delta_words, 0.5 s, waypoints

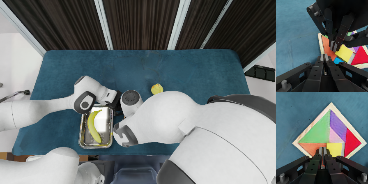R -31 849 204, 0 100 -1, -85 -1 -52, 1. L -60 848 246, 69 67 -29, -39 0 -92, 1. Camera 877, 0 92 40, 100 0 0

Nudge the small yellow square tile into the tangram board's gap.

R left 11 up 1 near 7 cw 1 close 1 L left 1 down 4 away 1 tipaway 0 close 1
